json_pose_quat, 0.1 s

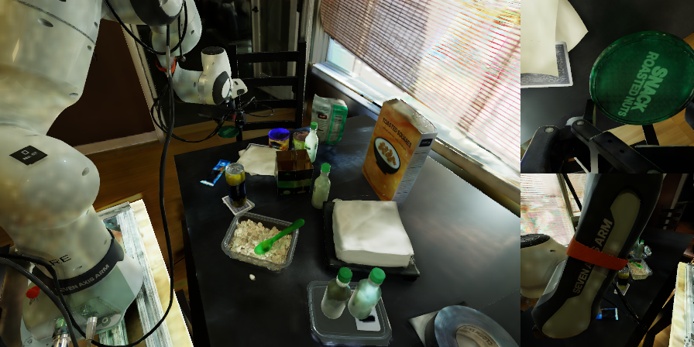R 524 469 79, 18 19 -96, -66 75 3, 84. Camera 151 -395 629, 39 65 -65, 85 -52 -1
{"arm": {"position": [0.524, 0.469, 0.079], "rotation": [0.118, -0.345, 0.929, 0.060], "gripper": 0.084}}

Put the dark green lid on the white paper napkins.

{"arm": {"position": [0.488, 0.470, 0.072], "rotation": [0.130, -0.359, 0.923, 0.051], "gripper": 0.068}}
